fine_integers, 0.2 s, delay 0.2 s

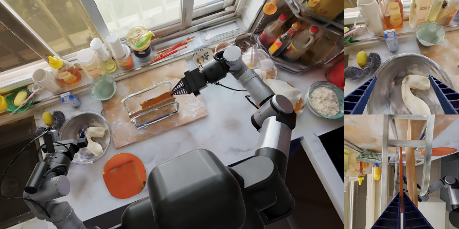R 420 -133 182, 2 92 -39, -100 0 -6, 6. L 435 323 164, 77 -22 -60, -25 -97 2, 103. Camera 132 -9 1065, 22 -10 -97, -39 -92 0
42048,-13302,18238,-15164,14521,9457,608,43488,32325,16383,26759,-3281,13306,10340

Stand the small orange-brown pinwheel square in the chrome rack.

42137,-12854,16380,-15136,14526,9454,0,43488,32325,16383,26759,-3281,13307,10340
